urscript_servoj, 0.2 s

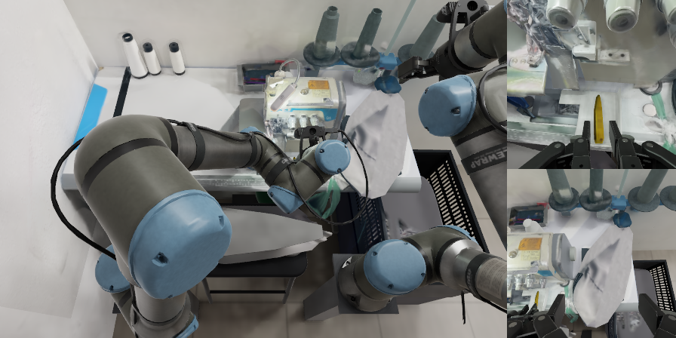R joints -73 -55 -112 -78 82 16, 378 -368 404, 47 -2 -88, -2 -100 1, 87. L joints -139 -106 -120 -29 113 -52, 339 -133 85, 48 6 -87, 9 -100 -1, 26. Camera -160 32 919, 50 -2 -87, 0 -100 2
servoj([-1.2730, -0.9566, -1.9586, -1.3553, 1.4379, 0.2775]) # right
rq_move(1) # right
servoj([-2.4316, -1.8437, -2.0925, -0.5059, 1.9782, -0.9040]) # left
rq_move(180) # left

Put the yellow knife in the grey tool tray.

servoj([-2.4059, -1.9003, -2.1118, -0.4097, 1.9663, -0.8555]) # left
